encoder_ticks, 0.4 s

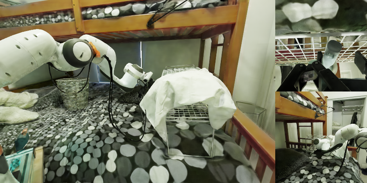R joints 25 61 -12 -58 -56 134 103, 867 151 204, 60 -53 -60, 69 72 5, 57. Camera 226 -500 514, 50 81 -29, 84 -54 -4
2333,2747,1913,1385,1416,3577,3217,57

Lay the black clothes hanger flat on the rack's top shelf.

2411,2620,1892,1206,1378,3563,3316,58
